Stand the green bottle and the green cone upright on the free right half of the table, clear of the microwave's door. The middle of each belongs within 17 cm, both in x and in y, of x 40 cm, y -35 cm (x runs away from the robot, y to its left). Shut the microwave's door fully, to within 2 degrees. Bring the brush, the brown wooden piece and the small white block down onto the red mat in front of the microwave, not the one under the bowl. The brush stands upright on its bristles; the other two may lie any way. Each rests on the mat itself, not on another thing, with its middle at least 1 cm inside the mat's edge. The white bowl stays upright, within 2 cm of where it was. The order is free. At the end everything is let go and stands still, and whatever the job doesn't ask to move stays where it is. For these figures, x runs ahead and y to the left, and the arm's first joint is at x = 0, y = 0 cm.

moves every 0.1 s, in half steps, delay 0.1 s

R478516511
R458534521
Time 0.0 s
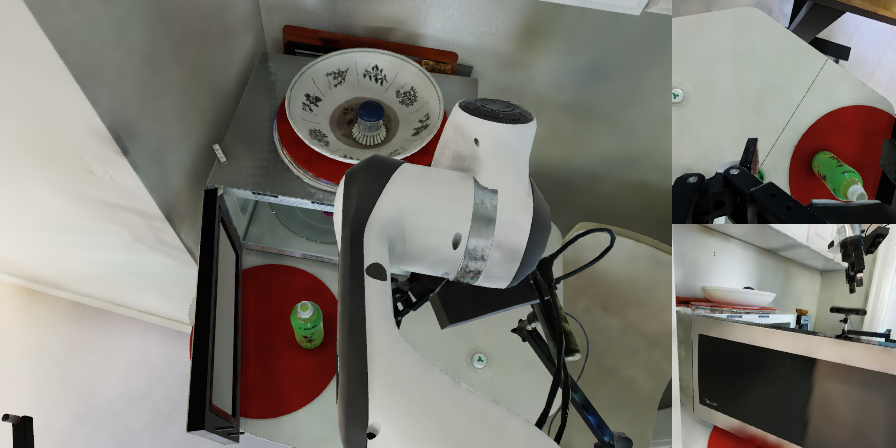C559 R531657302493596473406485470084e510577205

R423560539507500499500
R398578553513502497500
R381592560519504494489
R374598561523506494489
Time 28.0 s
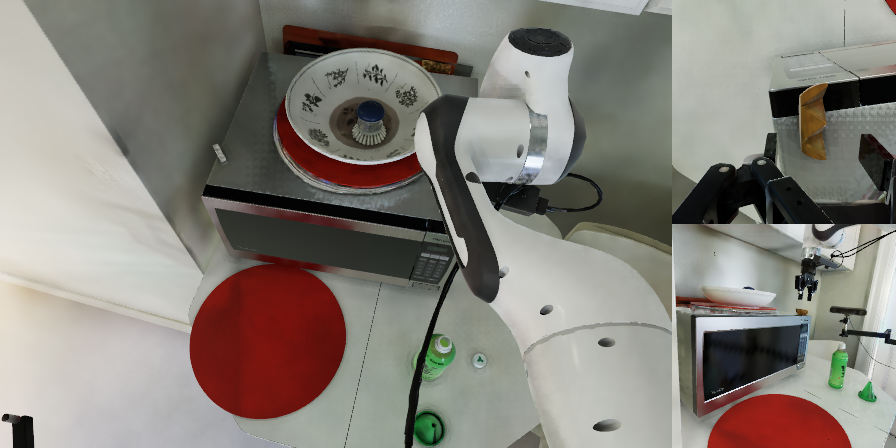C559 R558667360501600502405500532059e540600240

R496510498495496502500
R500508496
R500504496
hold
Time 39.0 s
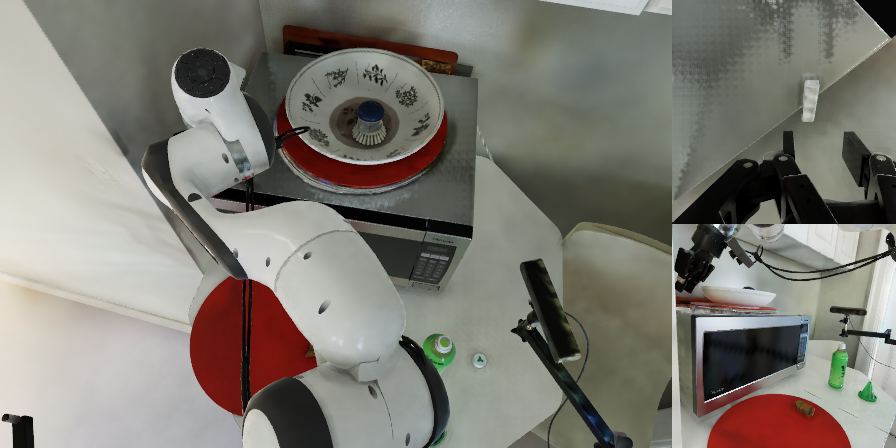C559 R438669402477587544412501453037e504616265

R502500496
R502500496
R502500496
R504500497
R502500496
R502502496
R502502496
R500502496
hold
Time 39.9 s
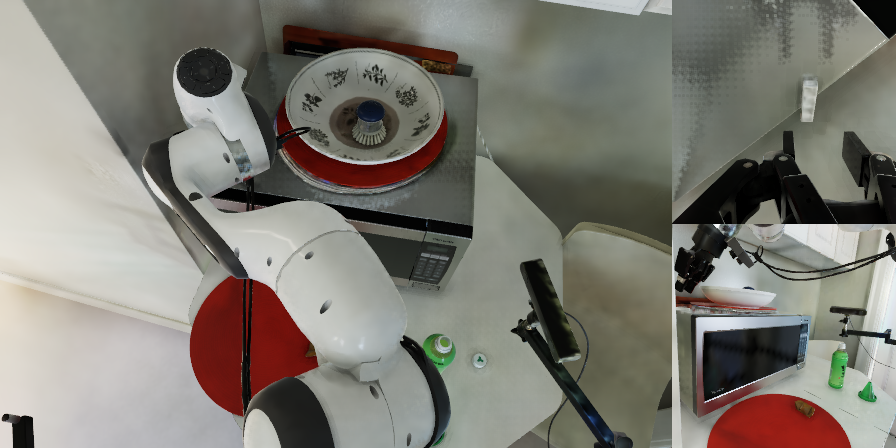C559 R438669402476587544412500453037e504616265

hold
hold
hold
hold
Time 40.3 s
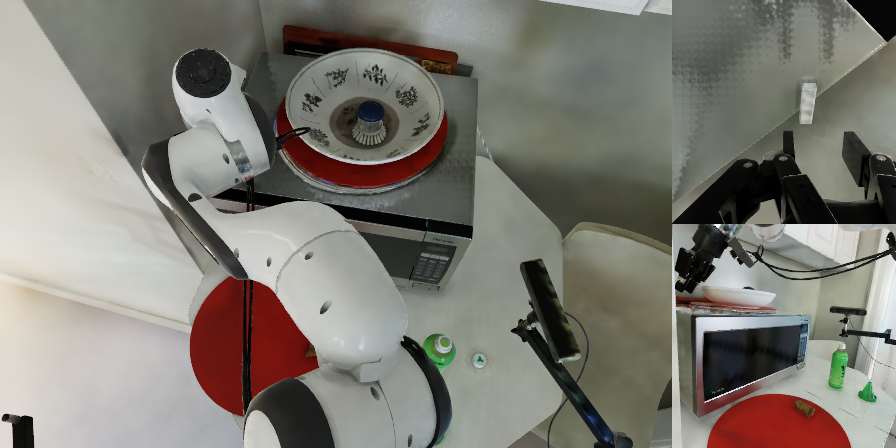C559 R438669402477587544412500453037e504616265

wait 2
R497524510
R494548517
R493562523
R491568531502500501500
R491558536
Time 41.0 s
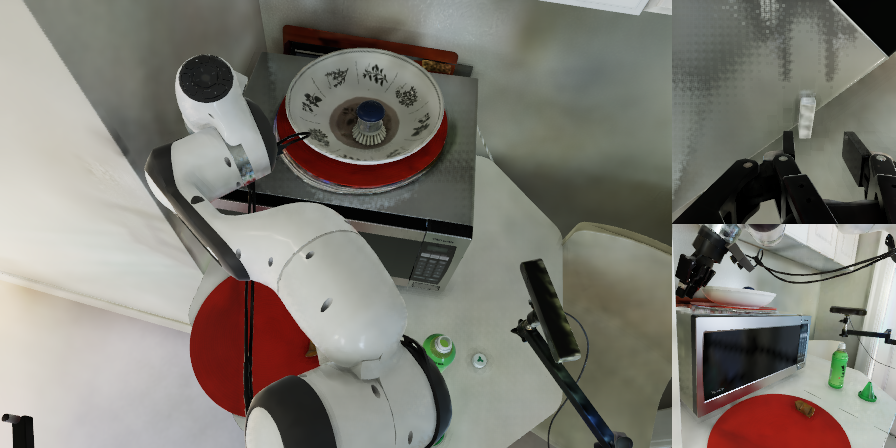C559 R438675401476588541412499452037e505617266

R488546537506500501500
R489528535509500500500
R492514534509500500500
R494506533510500498500
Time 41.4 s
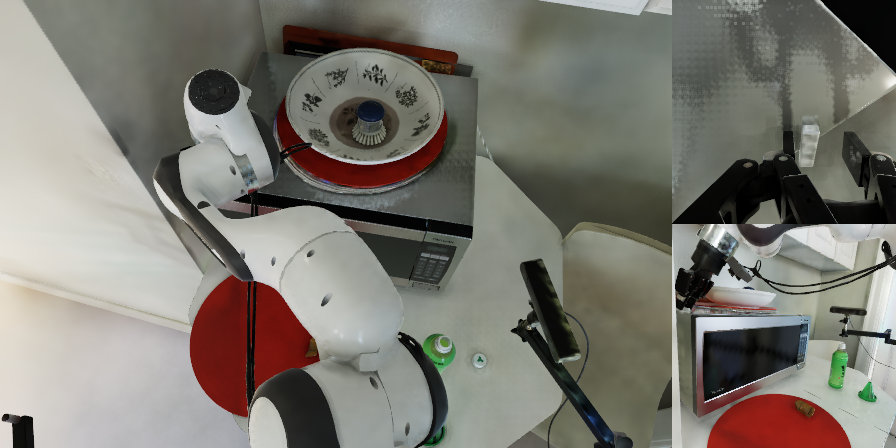C559 R437681402475588541412497452037e505620268

R495502531508500497500
R495502531508500497464
R496504529508500497464
R495506527507500499467
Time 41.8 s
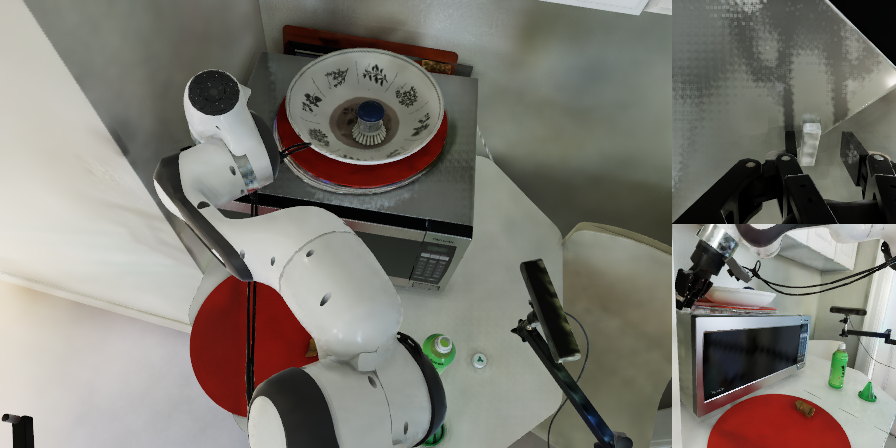C559 R437681403476588542412499452025e504621268

R498504521504500500476
R500502513503500499484
R502502505500500500489
R502504501500500500490
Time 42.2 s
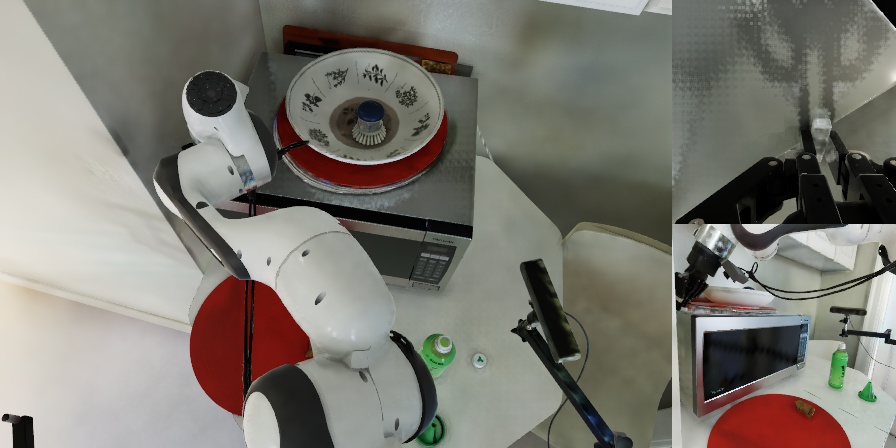C559 R436681406476586544412500452011e503623269

R504504497498500499489
R504504497
R503502495
R503502495
R503502495
R503504495
R503502495
R503502495
R503504495
R503504495
R503502495
R503502495
R503502495
R503502495
R503502495
R506480485
R507458472
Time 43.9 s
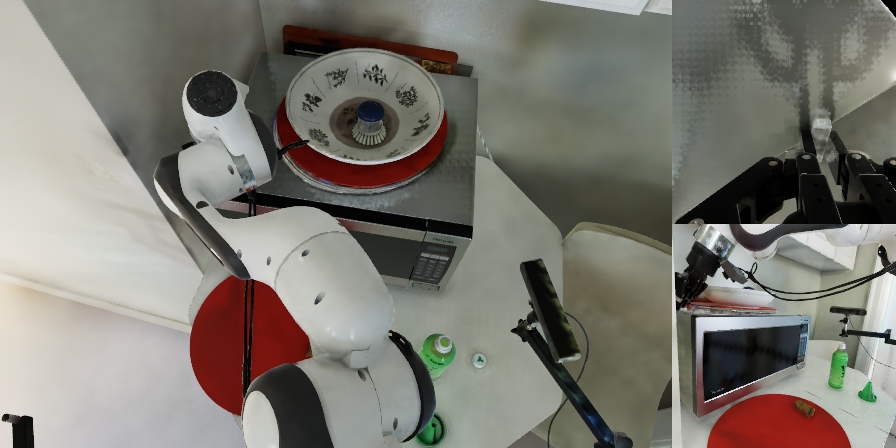C559 R436681406476586544412500452011e503623269

R508438432
R508418394
R503426346501502503490
R501442314501506503490
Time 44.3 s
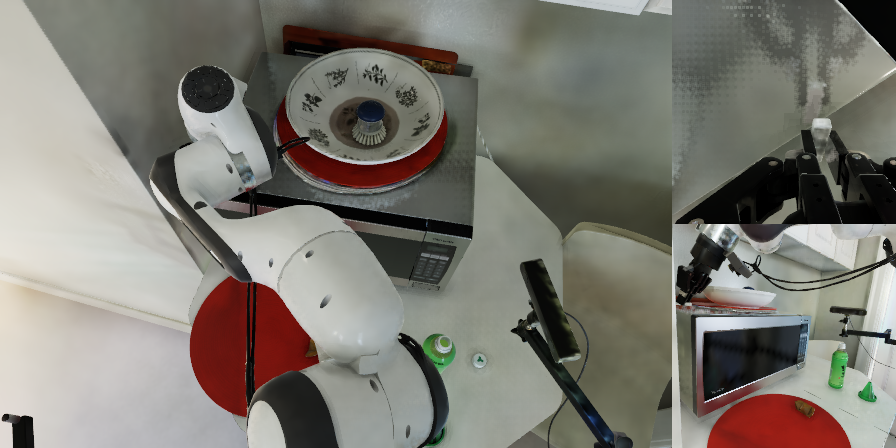C559 R437676400476587543413500451011e505616265

R503488294502508501490
R504526286500510500490
R509578304501510498490e487382359
R514610325503512499490e473412387
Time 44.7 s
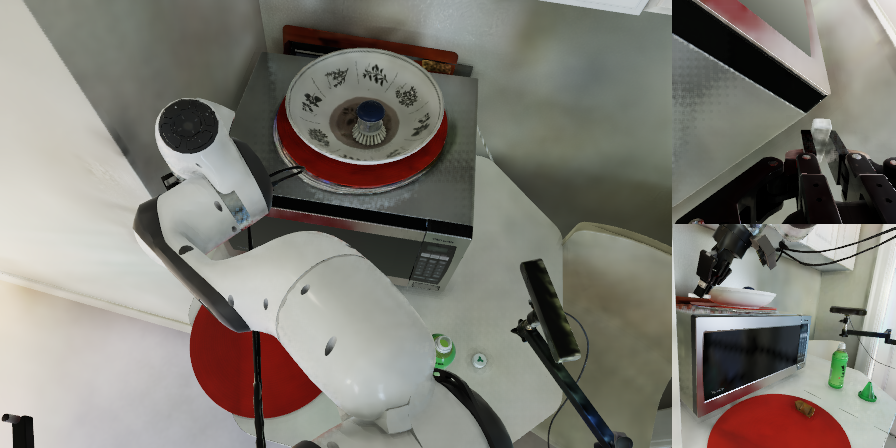C559 R435674373476587542413499451011e511597249

R514636363504512500490
R515648397505514503490
R510652429507512504490
R497654445506510505490
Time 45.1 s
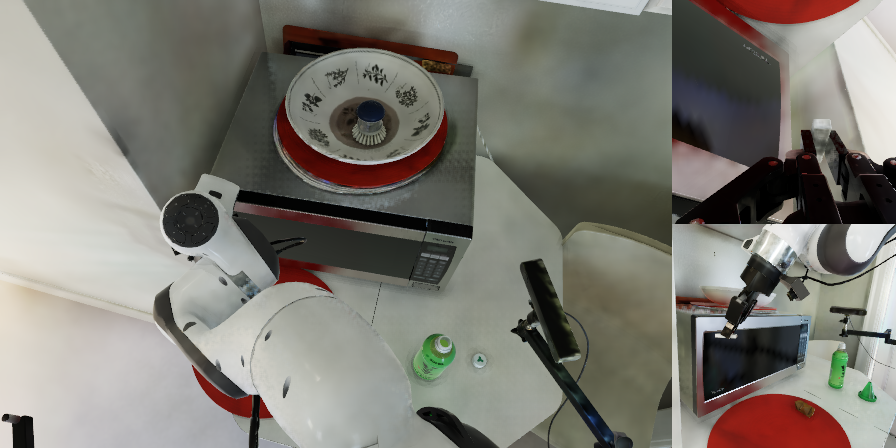C559 R437695358480588542411501454011e508592243

R486654457505508507490
R477656466504506509490
R473656475503504511490
R468656484503504513490e371582557
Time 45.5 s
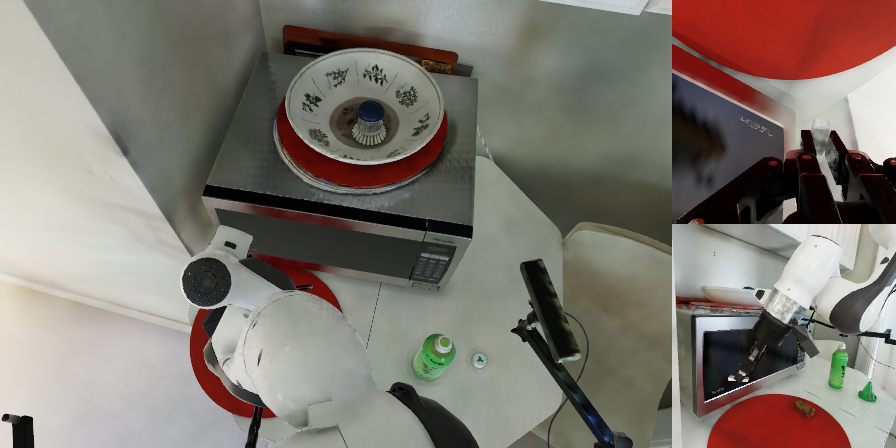C559 R440721351484588544409505458011e500598250

R465638493503502513490e350590546
R462622500503502513490e330600529
R459602501502500510490
R458586503502498510490
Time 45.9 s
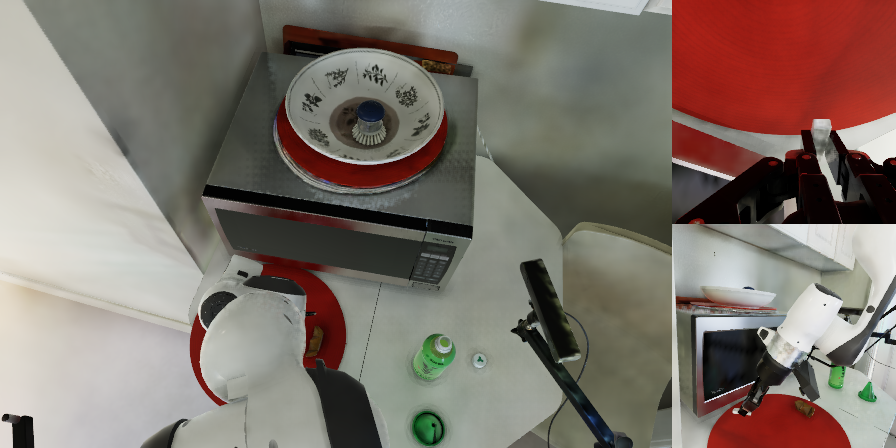C559 R442742349484588545408504460011e482608256

R461568502501498512490
R470556502500500513490
R475544501499500515490
R478534500499500515490
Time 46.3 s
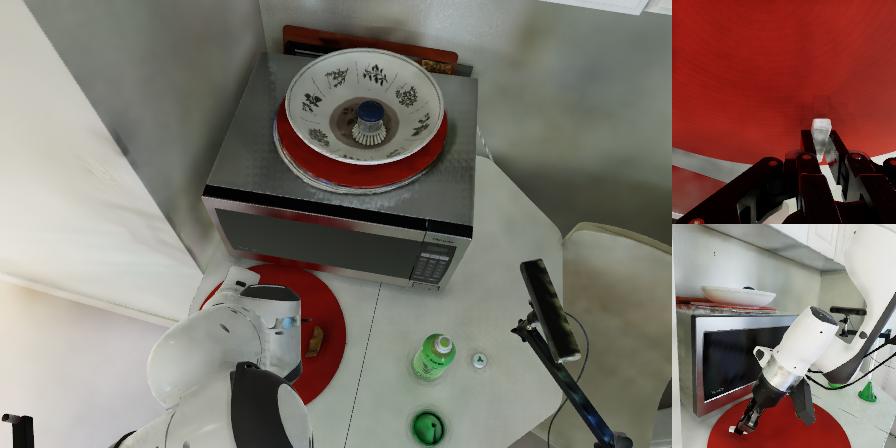C559 R439754349485587546409506459011e467618256

R477522497498500512490
R478512495498500512490
R476504494498500512490
R477504493498502512490
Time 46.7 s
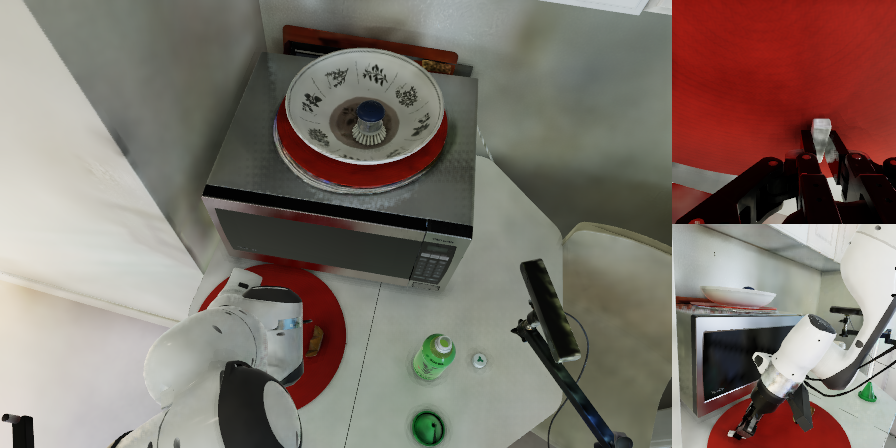C559 R439756350484587546409506459011e465622257

R478504491498502512490
R478504491498502512490
R482504491497502510490
R488502492498502508490
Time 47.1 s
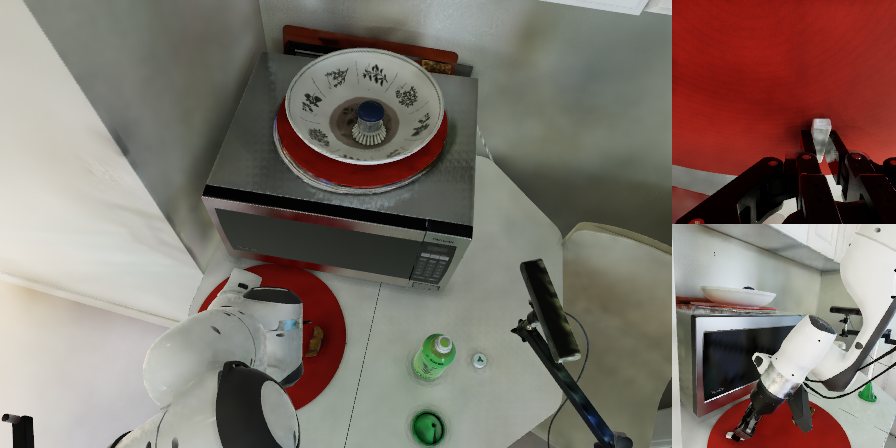C559 R437756350481587546409502459011e465623257

R494502495
R497502496
hold
hold
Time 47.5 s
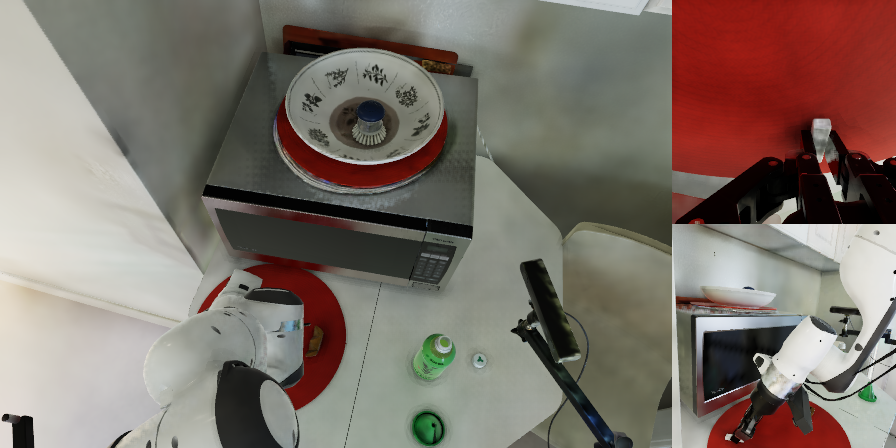C559 R436756349480586546408500460011e465623258

hold
hold
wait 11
R501502498498500499525
R501500498498500499525
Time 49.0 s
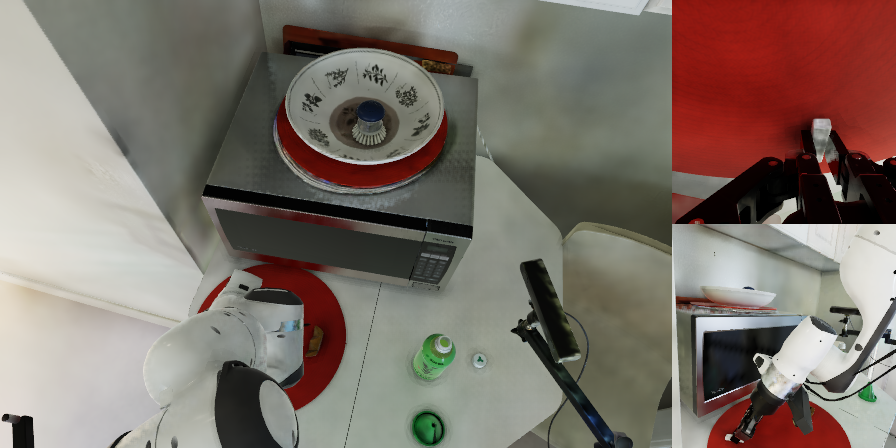C559 R436756349480586546408500460011e465623257

R506468492498500499524
R517436489499500497516
R539386489501504498509
R555338490501508498500
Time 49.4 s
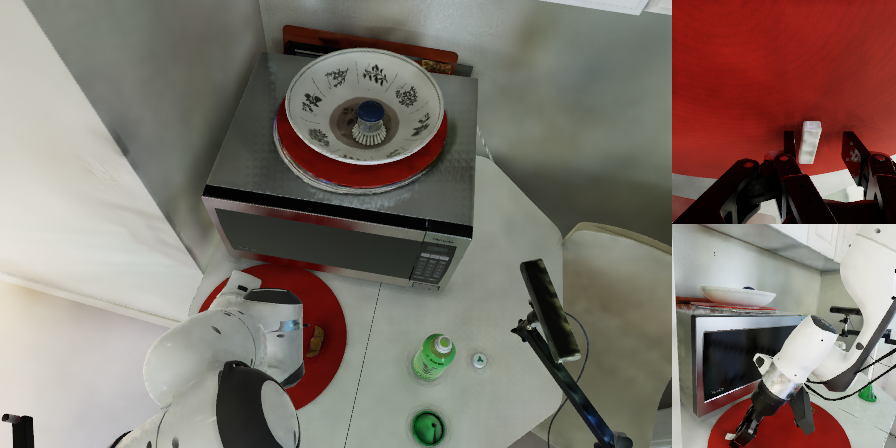C559 R436754348479587545409499459036e470619257

R571310494501510498500e702332449
R564334495503508499500e678358448
R580320494505506496500e671366422
R594318492504508493509
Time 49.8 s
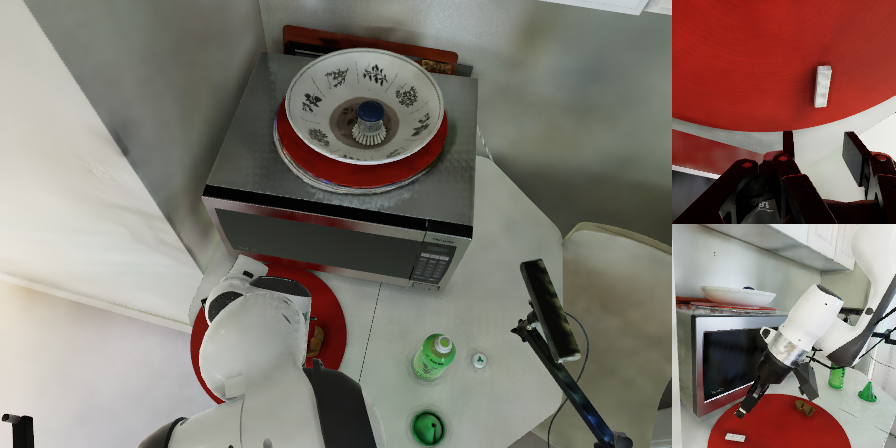C559 R443734350480586546406496466037e489604253

R601314491502510492509
R609312493501512489512
R615316492500512487505
R617322495498512486510
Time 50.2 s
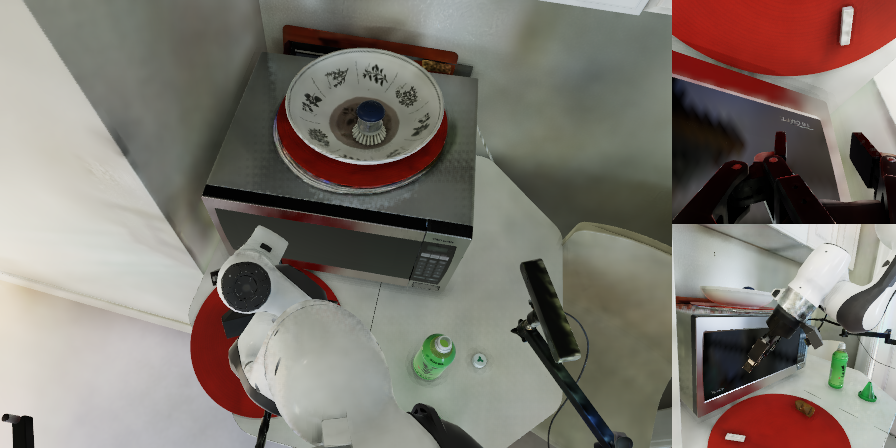C559 R454712353481585548404494474049e505592243

R616328501498514486505
R617334509498514486510
R613338516498514486506
R614342532498514486512
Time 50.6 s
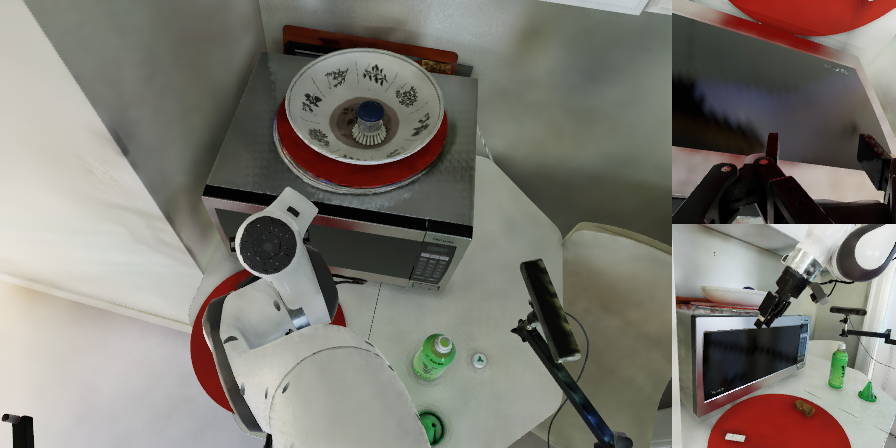C559 R472685358488586550401494485061e508583227

R612344549497514487508
R614358572498514490511
R616372589497514492505
R620396612497514494509
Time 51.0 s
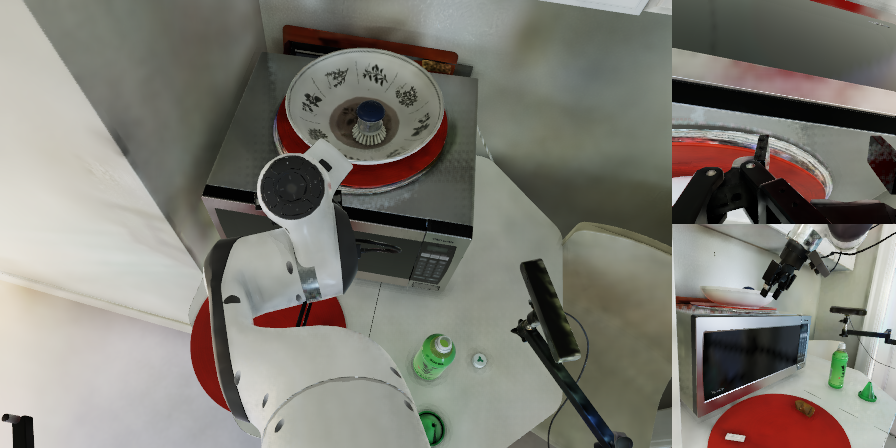C559 R485667365495586551400497494072e507581222

R622416630498512495505
R622438648497512496509
R618452660496512498505
R604474661496510498505e549598645
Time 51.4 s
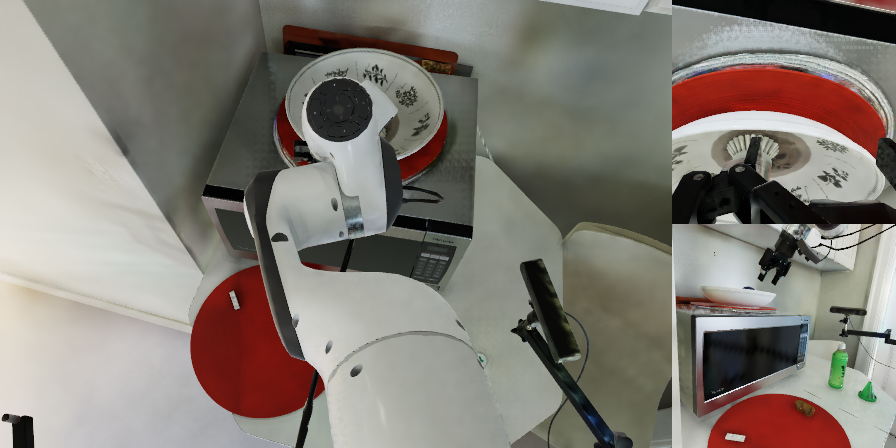C559 R505655384501586551400499503084e515588234

R591486659498508499500e532614647
R558490618
R533484576
R518474539501496494500
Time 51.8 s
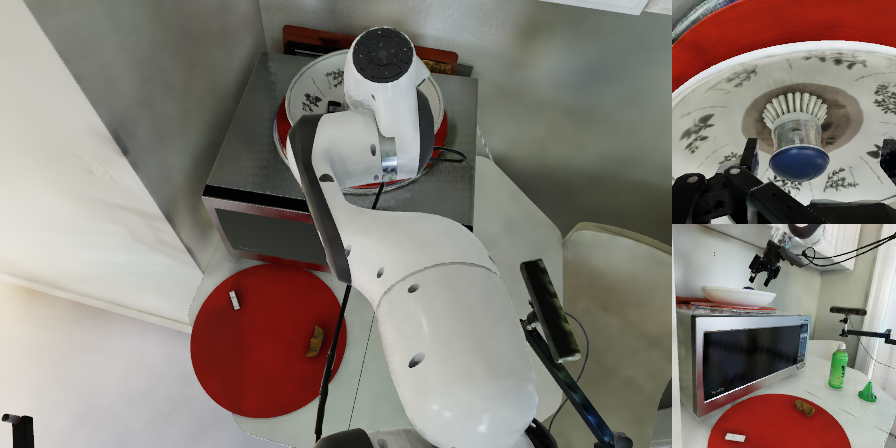C559 R515658402501587550400496508084e520598249

R516464517500496491500
R517460506500496491500
R517464502499498493500
R513478500
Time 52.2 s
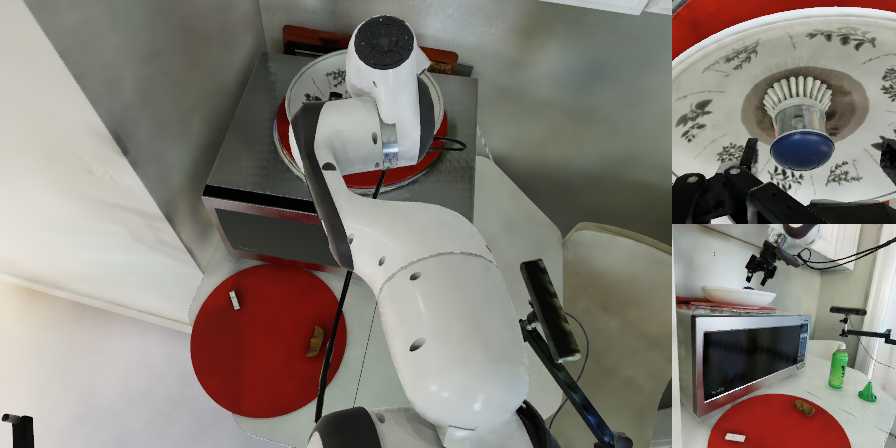C559 R516654404502587550400498507084e520601252

R507494499
R503504499
R499506497
R498506499
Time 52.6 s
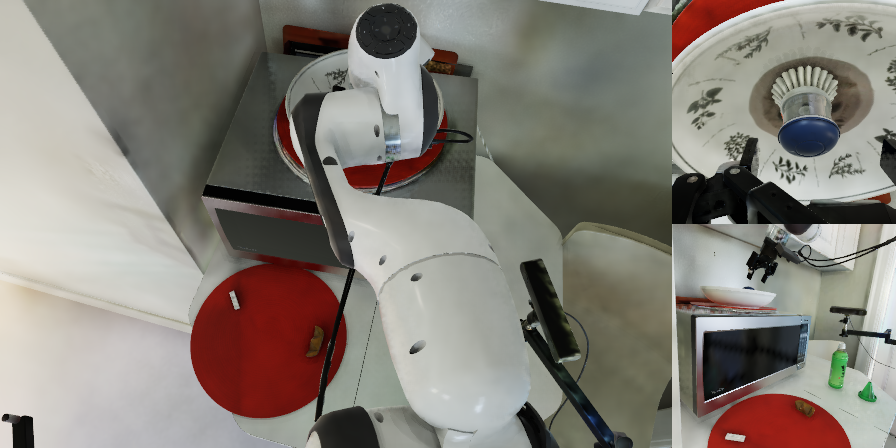C559 R517653404503587550400500506084e520601252

R498504499
hold
hold
hold
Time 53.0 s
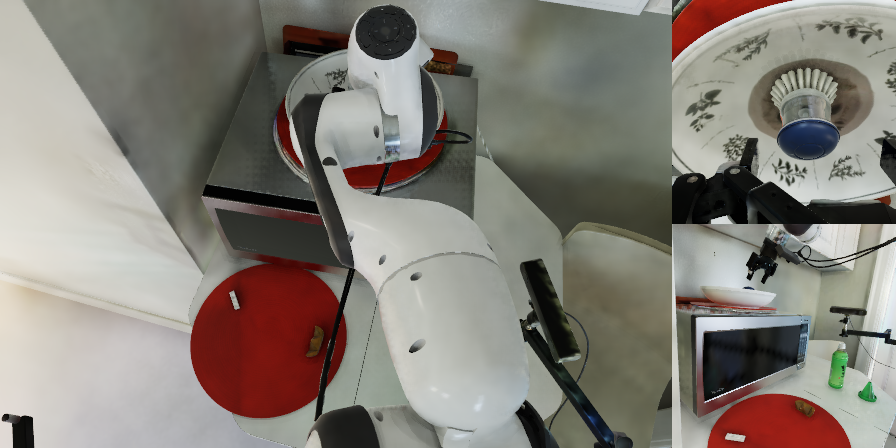C559 R517653404503587549400500506084e520602253

hold
R502522519
R502542539
R503554555
R504558567
R504546563
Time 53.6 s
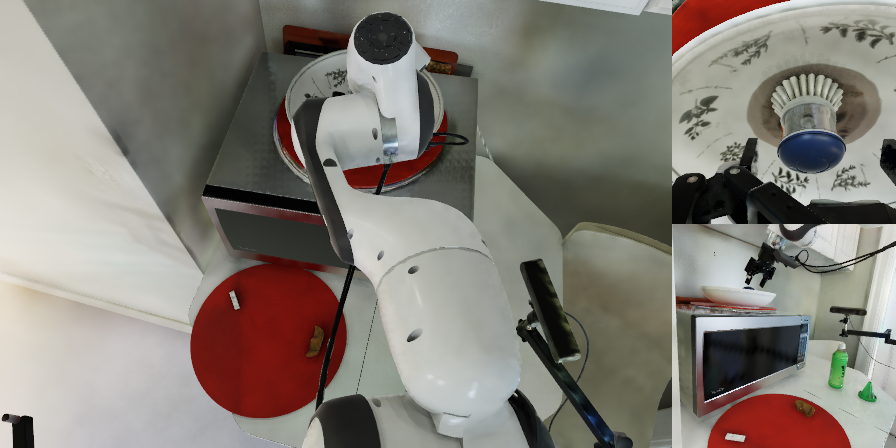C559 R517659407504587548400501506084e520605256

R503534555
R504514540
R504500527
R504492518
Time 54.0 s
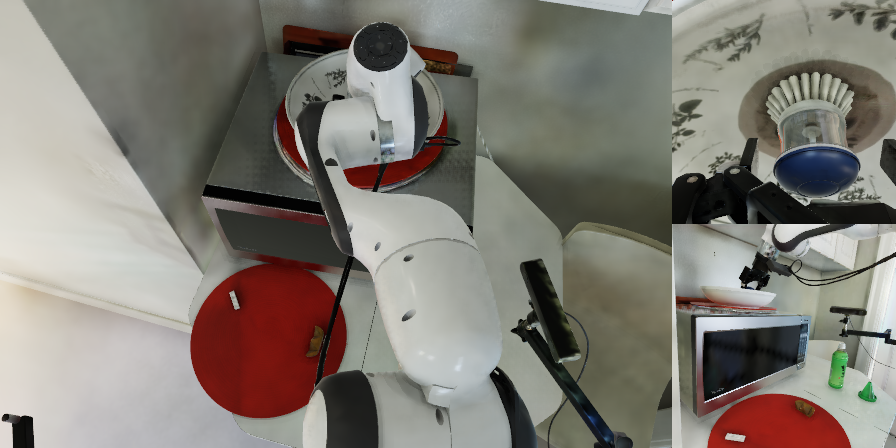C559 R517666413503587549400500506084e519612262

R503490511
R505492507502500501460
R503496506500500500460
R504498505500500500460
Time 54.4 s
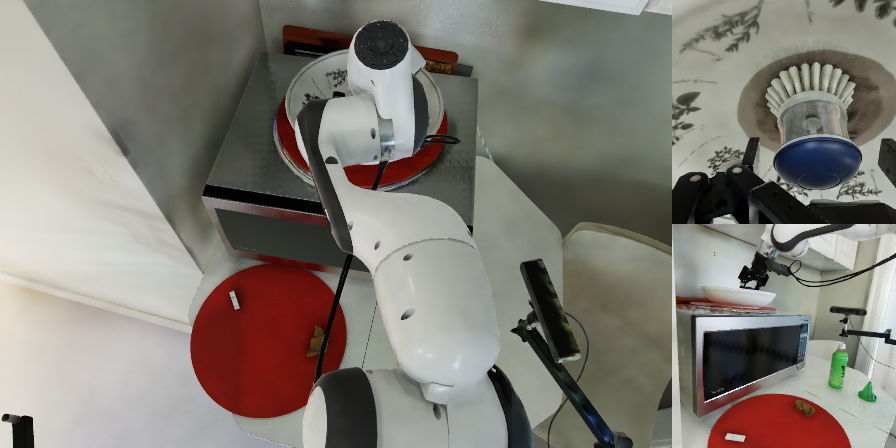C559 R517665414503587550400500506073e519614262

R503500504500500500460
R501500503500500500460
R499502502500500500460
R500502500500500500460
